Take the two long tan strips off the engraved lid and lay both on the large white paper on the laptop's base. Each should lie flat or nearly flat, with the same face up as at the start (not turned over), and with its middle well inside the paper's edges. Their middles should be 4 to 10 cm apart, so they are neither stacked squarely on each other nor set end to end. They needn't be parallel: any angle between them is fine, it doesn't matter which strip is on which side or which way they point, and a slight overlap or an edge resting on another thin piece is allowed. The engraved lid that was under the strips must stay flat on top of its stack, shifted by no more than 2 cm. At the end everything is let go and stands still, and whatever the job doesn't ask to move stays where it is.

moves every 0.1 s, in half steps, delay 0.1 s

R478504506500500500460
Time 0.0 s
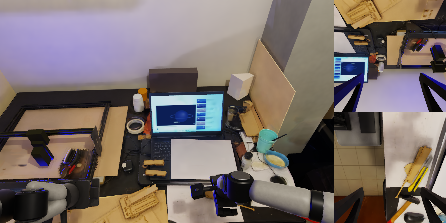C545 R543699330499600500497500600089e600612279 L436653321497584555400500495089e399645233

R458508511500500500460
R415514522500494500463
R390518530500490500484
R365520535499482503500e418546602
R358520535499478503500e403538596
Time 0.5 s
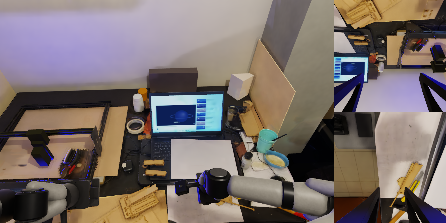C545 R528702336500600500494500600038e591620292 L436653321497584555400500495089e399645233

R358518539500474500500
R355518537500472500500
R355520534500470500500
R355518534501468502500
R368522529500470500500
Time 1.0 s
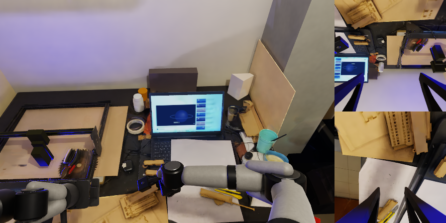C545 R491709347499600500472500596038e564629311 L436653321497584555400500495089e399645233

R383528527500472500500
R412534517498474501500
R437538507498478501500
R465540500499484498500
R483540498499488498500
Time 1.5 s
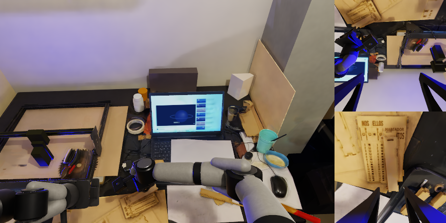C545 R472716354500600501454499589038e546634316 L436653321497584555400500495089e399645233

R490530494497492499500
R495524496
R498514497
R499506494
R498502497
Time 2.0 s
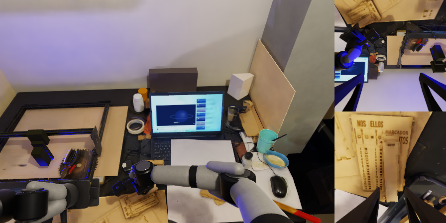C545 R471721353500600499452501588038e543637315 L436653321497584555400500495089e399645233

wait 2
R496516498
R495530499503496501500
R496534498
R498528497
R497516499
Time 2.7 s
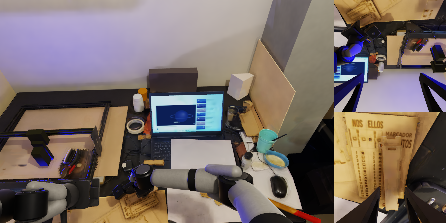C545 R471726353500600501451499587038e542639315 L436653321497584555400500495089e399645233

R499512498
R499508498
R500508500
R500506500
hold
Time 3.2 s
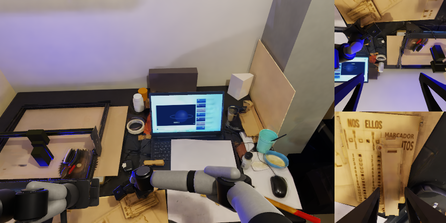C545 R471728353500600501451499587038e542641314 L436653321497584555400500495089e399645233

hold
hold
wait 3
R499500498500500500461
R500500500500500500461
R501476502500500500475
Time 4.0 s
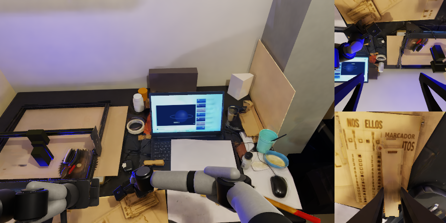C545 R471728353500600501450499587025e542640314 L436653321497584555400500495089e399645233

R502450503500500500476
R522436517497500499476
R549436536497502499476
R545464529
R527488510
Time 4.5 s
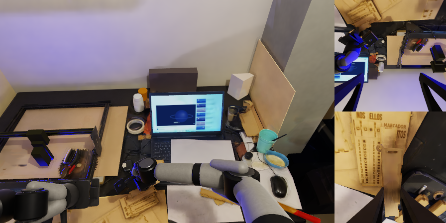C545 R477717358500600502450498587025e546635315 L436653321497584555400500495089e399645233

R500496493
R497498490
R498498492
R498498492
R497498495
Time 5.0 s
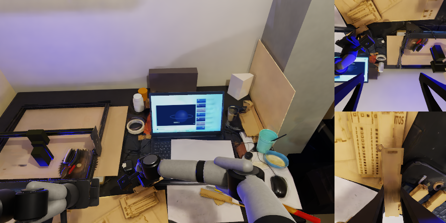C545 R477717358500600501450499587025e548633315 L436653321497584555400500495089e399645233

hold
hold
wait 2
R527492519500504500490
R555486542500510500490
R597484570502520499490
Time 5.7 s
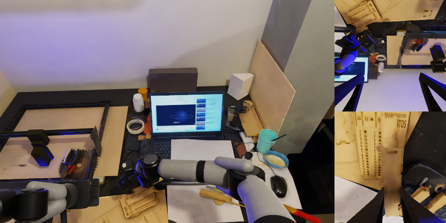C545 R477716358499600499450500587025e549633315 L436653321497584555400500495089e399645233

R625482594502528496490
R638492597501534497490
R636498597501538497490
R632506590501540497490
R628510587499540498490
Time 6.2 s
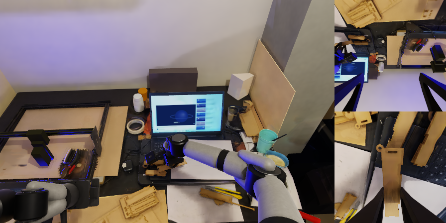C545 R508712382500600501477499597025e558630315 L436653321497584555400500495089e399645233

R610522572499536498490
R594530561499534498490
R555536538499524498490
R530538524500518500490
R515538514502508499490
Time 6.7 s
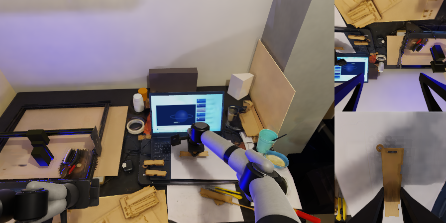C545 R528717395500600499502501600025e556632316 L436653321497584555400500495089e399645233

R510534508
R506526503
R505520504
R508512505
R508506505
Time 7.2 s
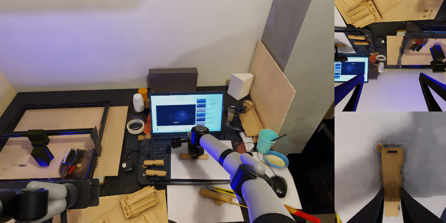C545 R528724395499600499504501600025e552636316 L436653321497584555400500495089e399645233

R508502505
R508502505
R509502504
R509502504
R508502502
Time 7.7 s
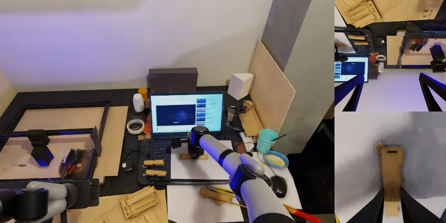C545 R528724396500600500504500600025e551636316 L436653321497584555400500495089e399645233

R507502500
R504500500
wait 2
R501500502500502500516
R500500500500502500516
R496478498500500500514
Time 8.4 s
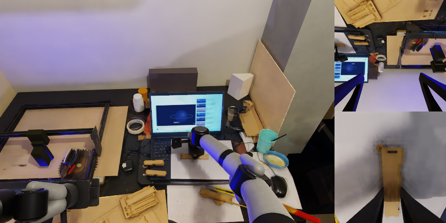C545 R529724396500600500504500600037e552635316 L436653321497584555400500495089e399645233

R492458495
R458450469
R431444450
R398468425498494501500
R387486418498488501500
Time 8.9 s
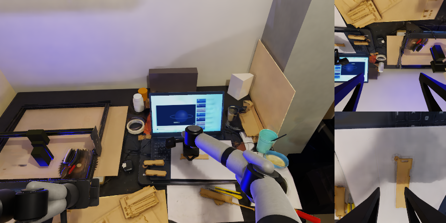C545 R517714387501600501503499600038e556632315 L436653321497584555400500495089e399645233

R385496415498480501500
R381500412499472503500
R374496412499466503500
R373496410498464501500
R384500417498464501500
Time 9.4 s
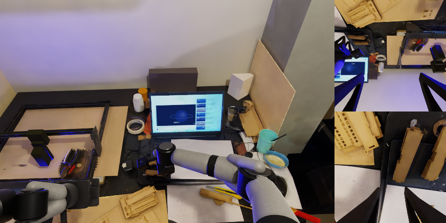C545 R492716367501600500483500598038e553633315 L436653321497584555400500495089e399645233

R388498424501462502500
R415506443501464502500
R433516453500466500500
R460524472500476500500
R481532483499484498500
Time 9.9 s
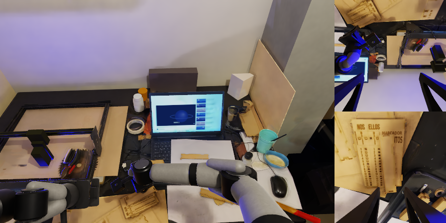C545 R470717353499600501455499589038e543634316 L436653321497584555400500495089e399645233

R490530492499492498500
R496526498
R492512498
R494504497
R496500498
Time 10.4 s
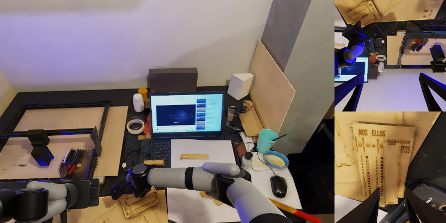C545 R469723351501600500451500587038e541637315 L436653321497584555400500495089e399645233

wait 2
R498512501
R497522499
R498526497
R498524497
R497516499
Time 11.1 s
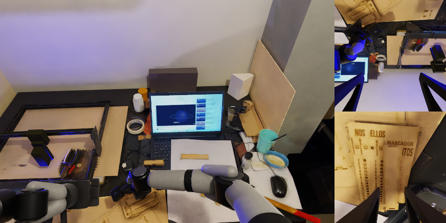C545 R469726351501600500450500587038e540639315 L436653321497584555400500495089e399645233

R497512499
R497508499
R497506499
hold
hold
